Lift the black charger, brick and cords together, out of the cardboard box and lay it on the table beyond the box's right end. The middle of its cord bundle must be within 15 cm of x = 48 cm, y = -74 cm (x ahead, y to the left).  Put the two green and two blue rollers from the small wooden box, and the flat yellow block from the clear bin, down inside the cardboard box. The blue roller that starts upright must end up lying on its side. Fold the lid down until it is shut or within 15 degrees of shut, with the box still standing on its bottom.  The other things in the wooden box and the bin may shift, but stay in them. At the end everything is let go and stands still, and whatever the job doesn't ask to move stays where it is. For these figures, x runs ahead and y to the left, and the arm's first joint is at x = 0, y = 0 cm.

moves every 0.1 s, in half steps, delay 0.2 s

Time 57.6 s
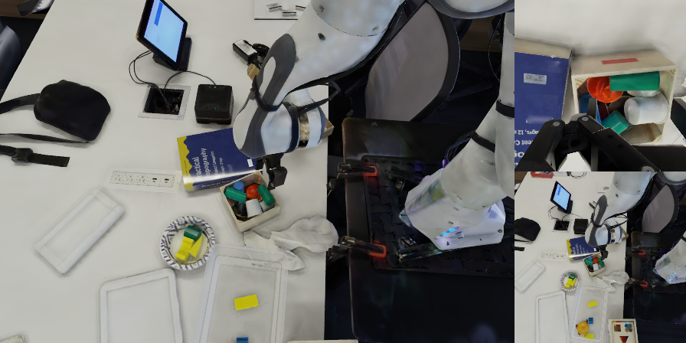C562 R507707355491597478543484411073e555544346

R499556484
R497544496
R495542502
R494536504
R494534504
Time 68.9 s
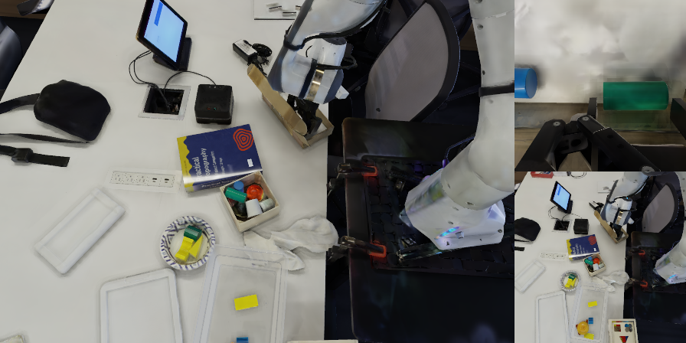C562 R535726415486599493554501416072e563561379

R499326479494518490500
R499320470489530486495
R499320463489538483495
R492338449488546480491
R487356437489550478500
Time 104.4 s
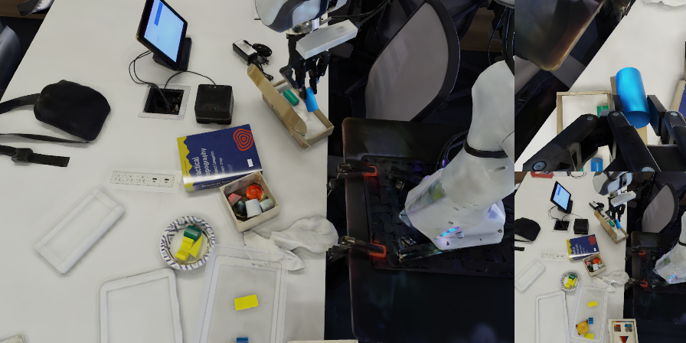C562 R536668399522593470414504450029e567532336

R515550546473496491490
R516560548469498491490
R509552540472498493490
R506564537474498493490
R499572533474496493490
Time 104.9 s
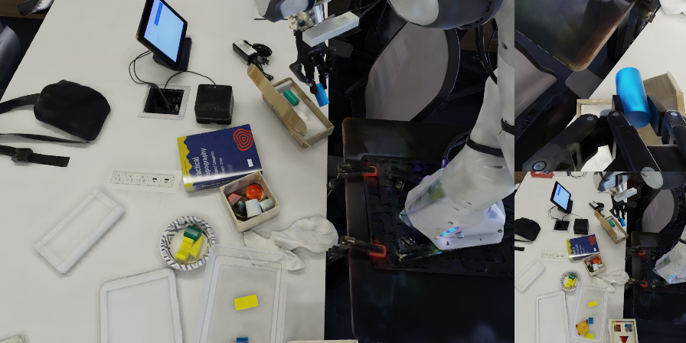C562 R545675409529586458414504449029e555544346

R495582531472496493490
R490570524478498495490
R488578523478498495490
R486582522478498495490
R485588521475498496490
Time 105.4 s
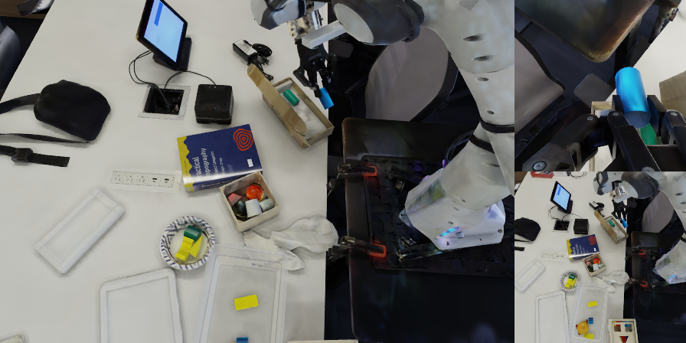C562 R550687416536578449415505447029e547560358

R482572518479500498490
R483578516479500498490
R482582513480500499490
R478586509484500501490
R477588506487502503490
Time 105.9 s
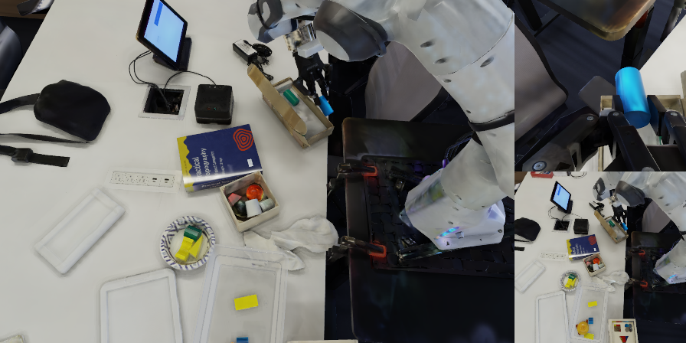C562 R552701420541571443416505446029e544576369

R475564501489502503490
R473554495491502504490
R471544494493502505490
R470540493495504506490
R471534492495504506490
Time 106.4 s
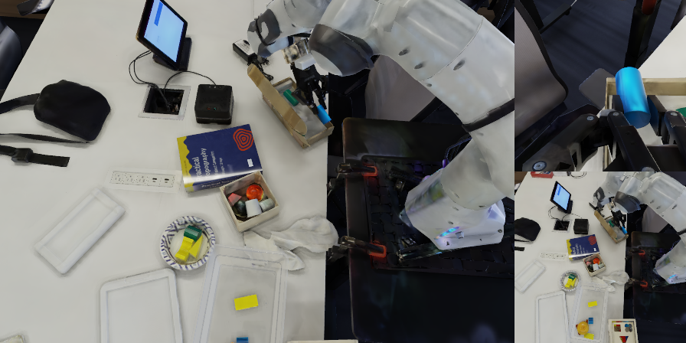C562 R553714422543568441417504444029e544589375

R473532491495506506490
R473530491495506506490
R475530492495506506490
R474528493495506506490
R472528493497506505490
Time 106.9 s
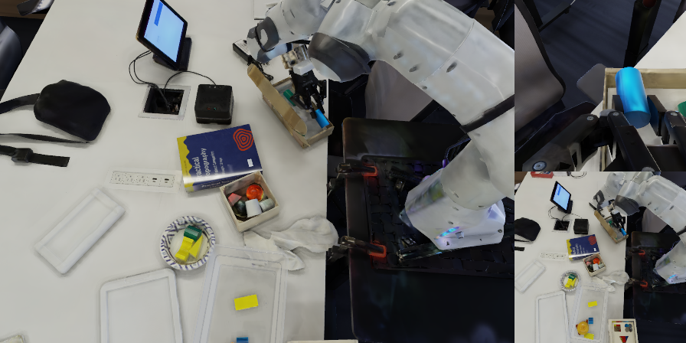C562 R553719422544567440417504444029e545594376

R473528491497506505490
R473524491497506505490
R473518491497504505490
R472514493497506505490
R472510493497506505490
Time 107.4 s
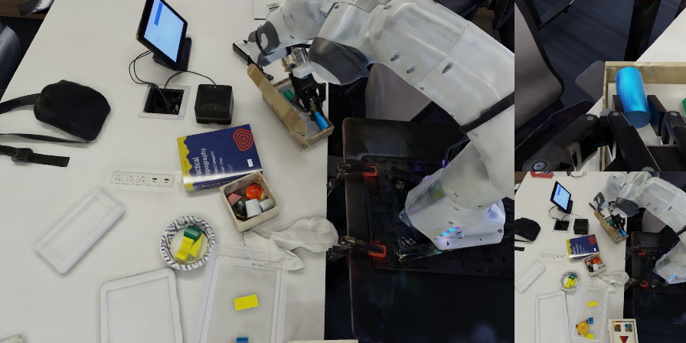C562 R553723422543567440417503444029e545597377

R473510491497506505490
R475508492497506505490
R480506492497504505490
R488502494
R494500495
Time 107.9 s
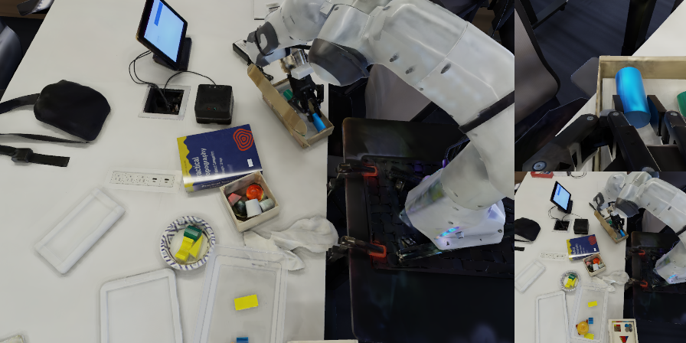C562 R551724422542568439417502445029e545598377

R497498496
hold
hold
hold
hold
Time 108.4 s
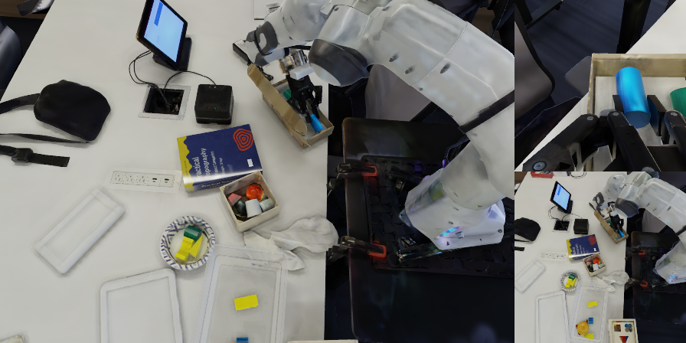C562 R550724421540567438416500446029e545598377

R503500499500500500514
R503500499500500500513
R503500499500500500513
R503500499500500500507
R501500498
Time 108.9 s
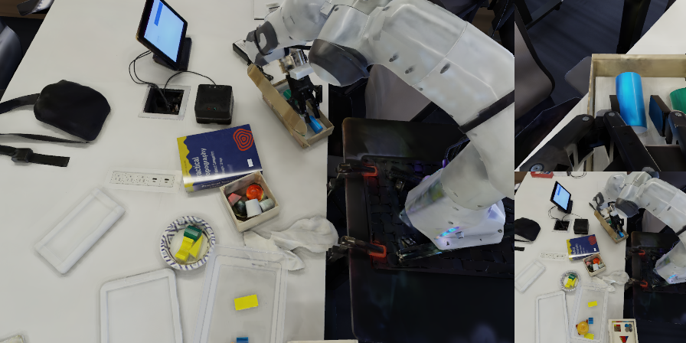C562 R550724421540567438416500446039e546598377

R501500498
R501500498
R501500498
R500500500
R500498500
hold
R498474504
R496448507
R491406513
R487370516
R485344499505490503500
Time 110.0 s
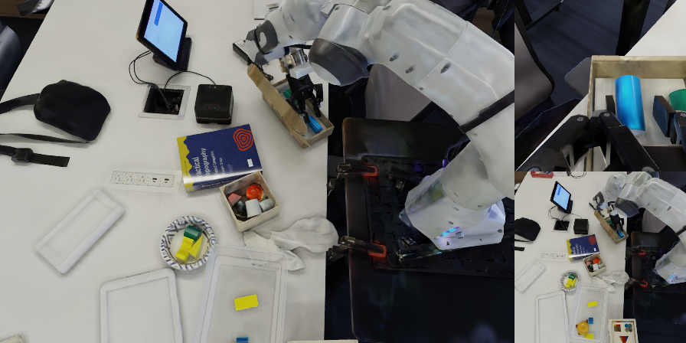C562 R549723421540567437416500446043e545596377

R485332477509482505500
R485332445512472506500
R486338423515466510500
R483358397520458514500
R483376379521454520500
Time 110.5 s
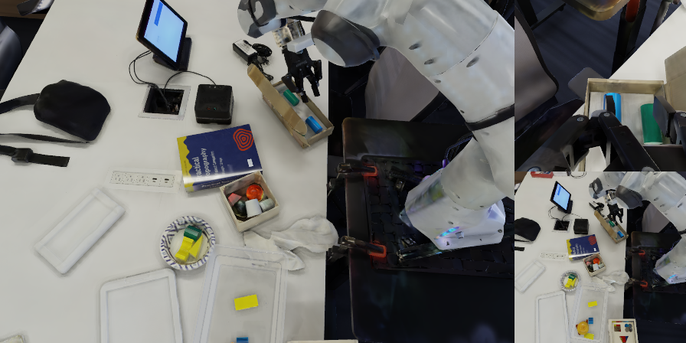C562 R544698422541571442419500442043e545578369

R488404375517458520500
R495428378512464520500
R500444390511470519500
R508462423508478515500
R503466428509482514500
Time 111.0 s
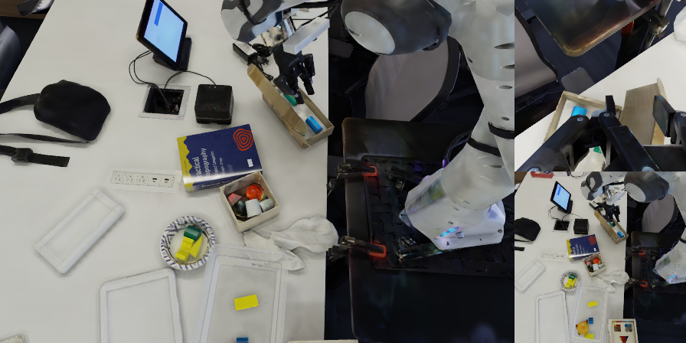C562 R536679404545580460434500425043e547552346

R497468427509482514500
R490468419510482512500
R491470430511484510500
R488472427510484512505
R486474426510484512505
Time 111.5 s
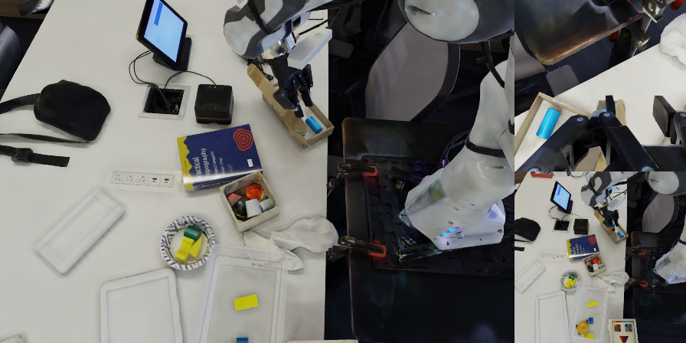C562 R533674389544584466443497418043e556540337

R486474418510484512500
R490478432508486511500
R487480428508486511500
R485482425510484512500
R479482418509482514500
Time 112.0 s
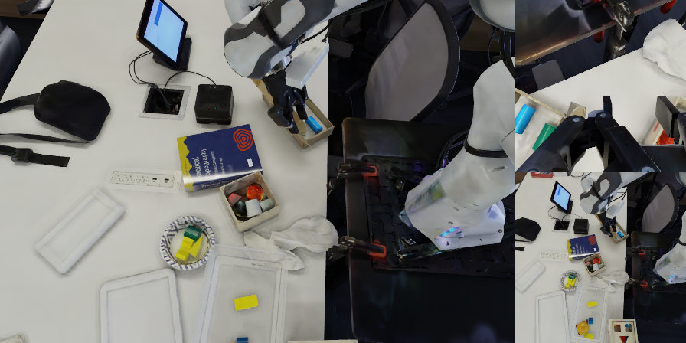C562 R528671375542586472450497414047e565533332

R485486429510484512500
R482486426509484514500
R480488425509484514500
R478488417508482515500
R484490431507484513500
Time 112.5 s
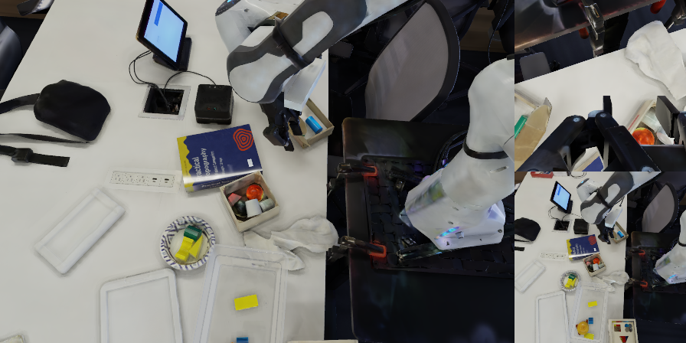C562 R524670361540589478457497410047e572528329

R483492428509484514500
R479494426509482514500
R477496418510480516500
R481496432509482514500
R482498430509482514500
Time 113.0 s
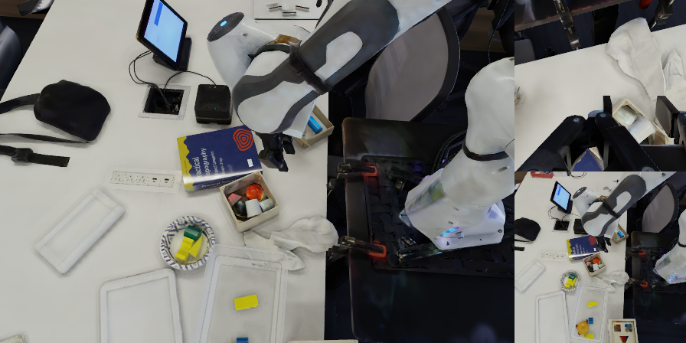C562 R518669345536592485466498406047e578526326

R479500426508482515500
R476502420510480516500
R482502435509482514500
R481506432506480514500
R477510430505480516500
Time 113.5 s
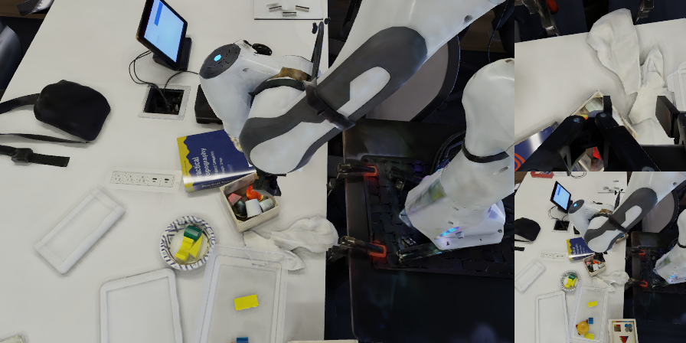C562 R514670332531594491475499403047e579525324

R475514422504478518500
R480512434503482515500
R479520431503480515500
R476526429503480517500
R471534420502478519500
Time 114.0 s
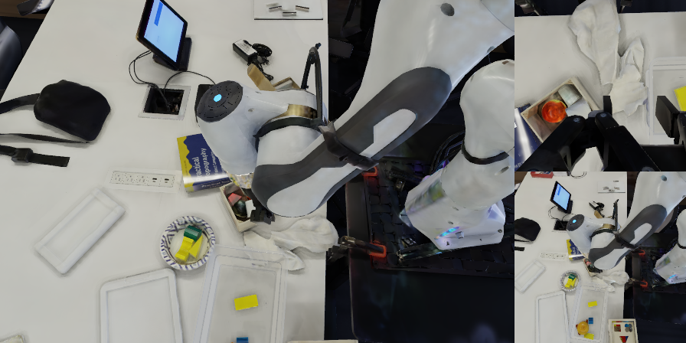C562 R510671318525597495486499401047e580525320

R478532433502482514500
R477538430502482514500
R473542430502482514500
R469546421501480516500
R473540434500482513500
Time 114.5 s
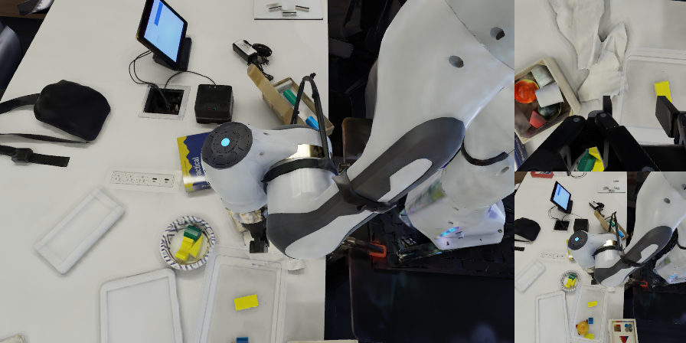C562 R506676305517599498497499400047e577527315

R469542433500480513500
R464544430500480513500
R461546422501478516500
R467540433500480513500
R469550437501480512500
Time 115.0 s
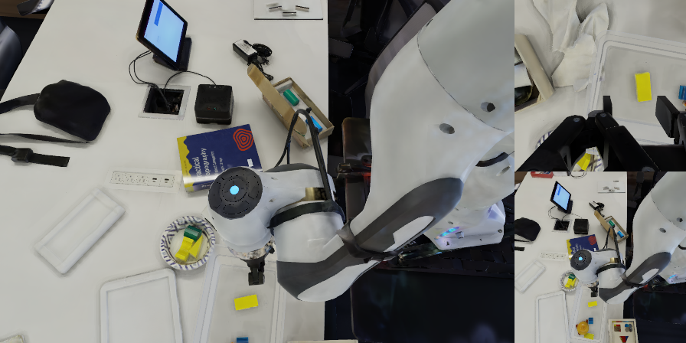C562 R502682292510600500506499400047e573530308

R472554445501482512500
R471556451501482512500
R474554455499484511500
R476546463500486509500
R480540474501490507500
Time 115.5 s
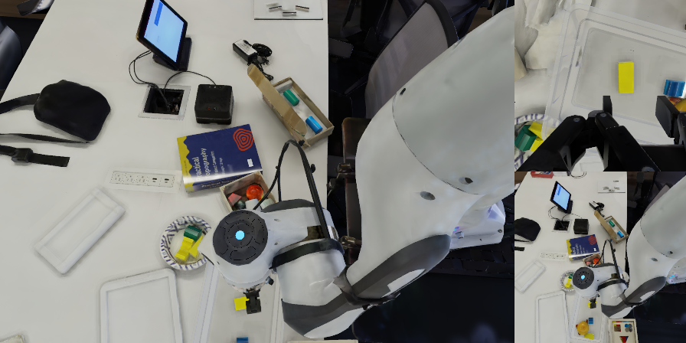C562 R499690282504600500515500401047e567536301

R482532482500492504500
R485528486500492504500
R486526488500492504500
R488524489498494504500
R489524490498494504500
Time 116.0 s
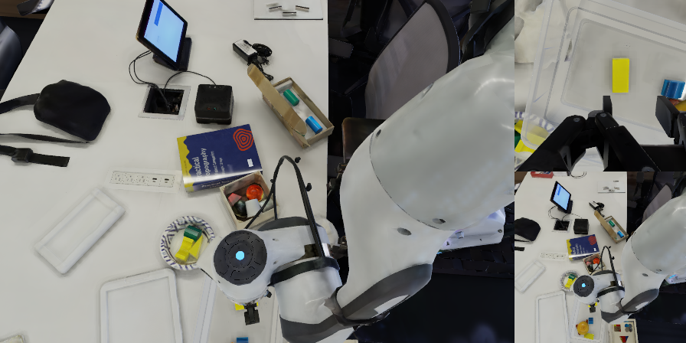C562 R497697279502600501517501402047e563540296

R489524490497494505500
R488518492497494505500
R488512494498494504500
R489508495498494504500
R489504495498494504500
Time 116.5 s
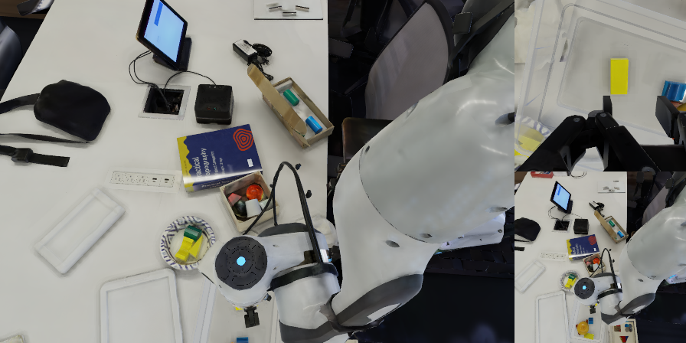C562 R497700278502600501518501402047e561543295

R489504495498494504500
R491502495498494504500
R491504495
R495502497
hold
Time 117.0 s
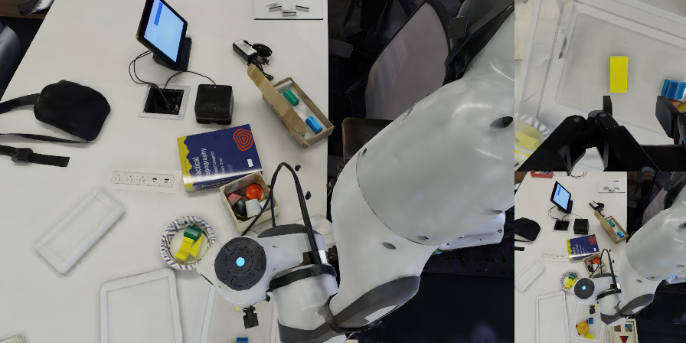C562 R496700277501600501519500402047e561543295

hold
hold
hold
R500520500
R499542502
R499570502
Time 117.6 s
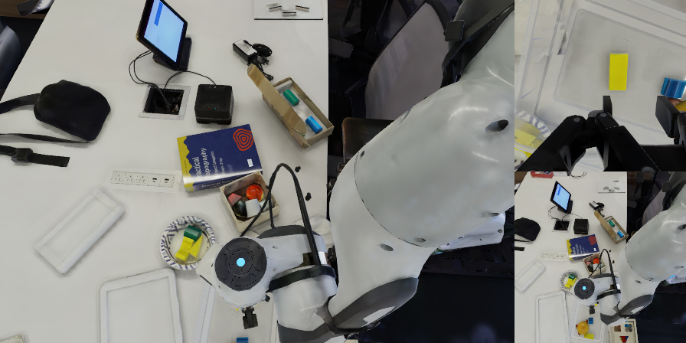C562 R496701277500600500520500402047e560544294

R498592504
R496582503
R495586502
R494580499
R492564498
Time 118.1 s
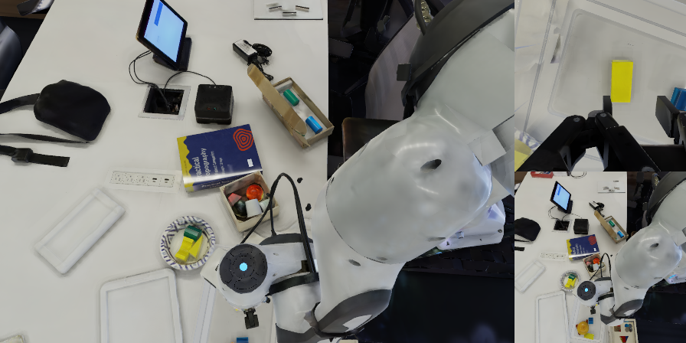C562 R497713278501600500520500402047e553551292

R492556498
R492548498
R495534497
R495530497
R496528498
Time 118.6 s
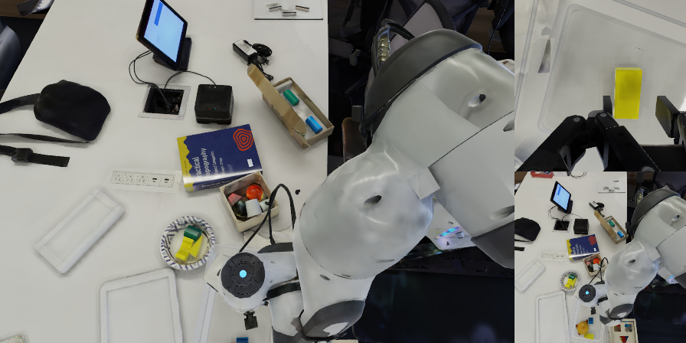C562 R496725278501600500520500402047e547561290

R496526498
R496520498
R497518501
R497518501
R498518499
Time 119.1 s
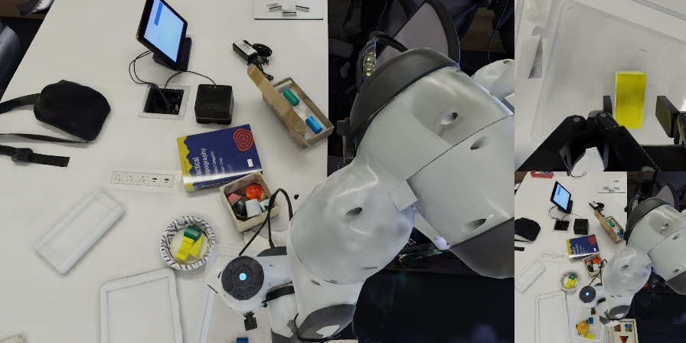C562 R496729278501600500520500402047e545565290

R498520499
R498518499
R498512499
R497506501
hold
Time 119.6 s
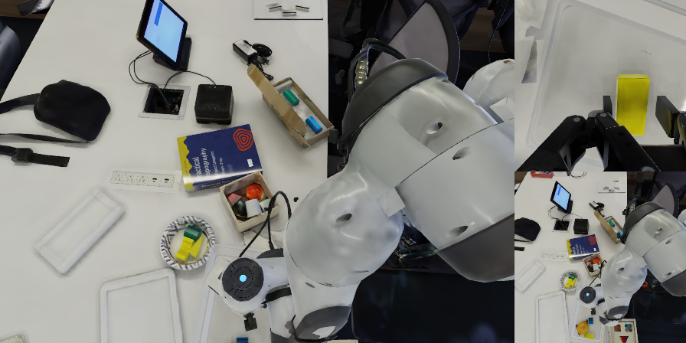C562 R496732277501600500520500402047e543567290

hold
hold
hold
hold
hold
